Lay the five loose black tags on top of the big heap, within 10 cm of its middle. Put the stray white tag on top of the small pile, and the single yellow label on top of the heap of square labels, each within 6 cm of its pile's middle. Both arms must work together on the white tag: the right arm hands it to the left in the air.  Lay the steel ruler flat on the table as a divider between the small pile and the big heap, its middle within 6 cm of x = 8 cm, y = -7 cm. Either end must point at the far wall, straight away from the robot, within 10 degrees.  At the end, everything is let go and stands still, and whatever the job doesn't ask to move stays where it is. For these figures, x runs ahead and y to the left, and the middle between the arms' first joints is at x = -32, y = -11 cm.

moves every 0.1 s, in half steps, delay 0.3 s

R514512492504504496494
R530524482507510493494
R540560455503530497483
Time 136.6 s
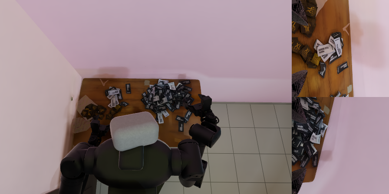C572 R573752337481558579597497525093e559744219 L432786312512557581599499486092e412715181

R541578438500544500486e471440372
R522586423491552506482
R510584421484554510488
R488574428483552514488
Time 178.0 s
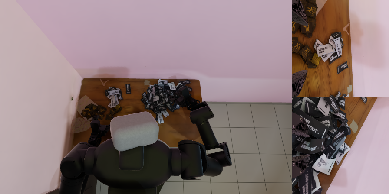C572 R552799354459572556581500559044e593731237 L432786312512557581599499486092e412715181

R497496503
R499496501
hold
hold
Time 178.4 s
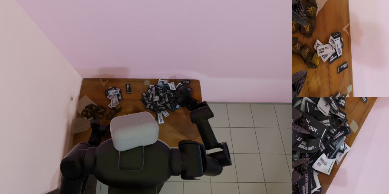C572 R552799354459572556581500559054e593731238 L432786312512557581599499486092e412715181

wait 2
R490474501
R483450503500502500500
R435458516504510501500
R394484522504518501500
R357502516501518504500
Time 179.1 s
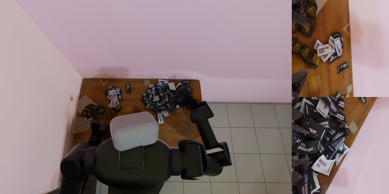C572 R551798353459573555581501559054e593731238 L432786312512557581599499486092e412715181

R358502521503520503500
R358504521503520503500e368552522
R355506518503518503500
R358508518500520503500
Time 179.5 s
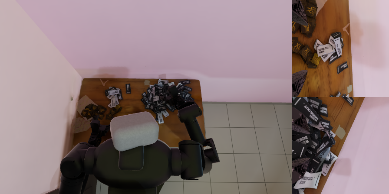C572 R531794357468572562588499547054e578740241 L432786312512557581599499486092e412715181

R360512516500520503500
R358510518500520503500
R360514513499518501500e451492559
R367512515500516500500
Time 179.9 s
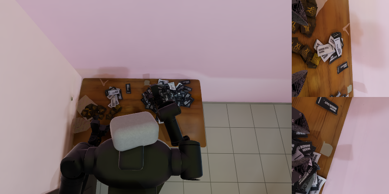C572 R504795362477570568595499533054e552747246 L432786312512557581599499486092e412715181

R380514517501516499500
R405514511500512497500
R435512508499506496500e496472579
R473506507
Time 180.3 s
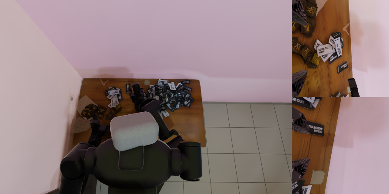C572 R481796365485569570598501519054e540746255 L432786312512557581599499486092e412715181

R496504504
R507504502
R506504500
R504504499
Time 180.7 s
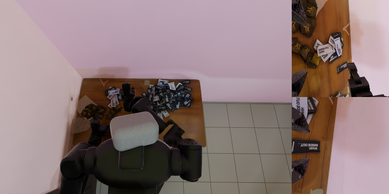C572 R465797367490570571599501513054e538742269 L432786312512557581599499486092e412715181

R504504499
R503504500
R503502500
hold
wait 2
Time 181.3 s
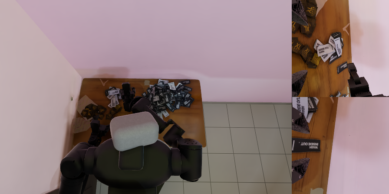C572 R466798367491570571599500513054e538742269 L432786312512557581599499486092e412715181

hold
R497522508
R494546514
R496564515
R491564517
R494548514
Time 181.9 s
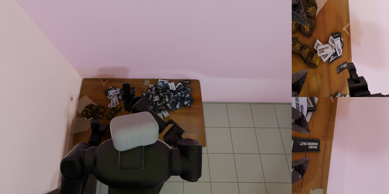C572 R466801368491570571599501512054e538741270 L432786312512557581599499486092e412715181

R498530510
R497512506501498499472
R497504503501500499472
R496500501501500501478
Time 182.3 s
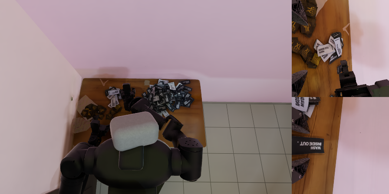C572 R465811371491570571599500512054e537738276 L432786312512557581599499486092e412715181

R499502499500500500489
R500502500500500500489
R500502500500500500489
R502478493
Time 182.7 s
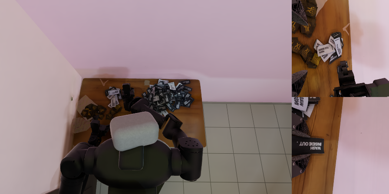C572 R465812372491569571599500512038e537737278 L432786312512557581599499486092e412715181

R500456486
R505426482501498501490
R512410475501494501490
R551426472501484501490
R584450472501474501490
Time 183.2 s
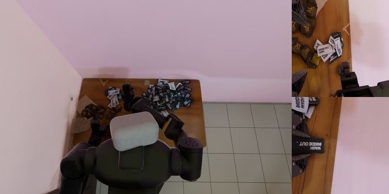C572 R465807370491570571599499513038e542737278 L432786312512557581599499486092e412715181

R619480473500468500490e661470485
R619488473501464501490e659454477
R628494476501464499490
R625494474501466499490
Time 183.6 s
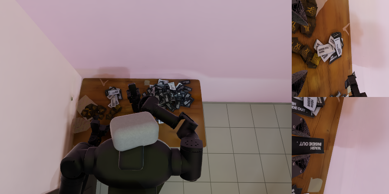C572 R477795363481570569596500527038e562736276 L432786312512557581599499486092e412715181

R628492476501466499490
R626494475501464499490
R629496475501466499490e587426446
R628498471501466499490e570432446
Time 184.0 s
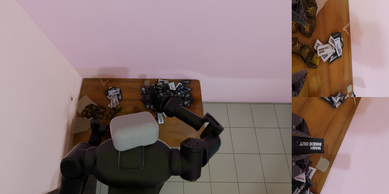C572 R498794359465570563588501548038e588726271 L432786312512557581599499486092e412715181

R616506473501470499490
R612518478500474497490
R565530484497484497490
R533542493
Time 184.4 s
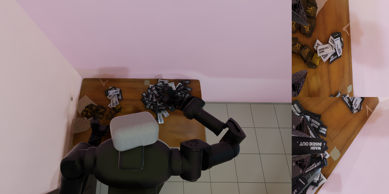C572 R525793353448568551570500572038e607710261 L432786312512557581599499486092e412715181

R499524496500498500518
R499510496500500500518
R496500499501500501515
R496500499500500503506
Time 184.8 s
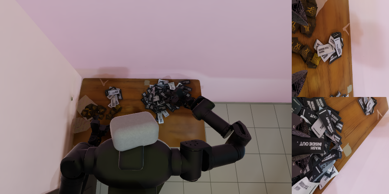C572 R537798350444570545563500578039e610705258 L432786312512557581599499486092e412715181

hold
hold
hold
hold
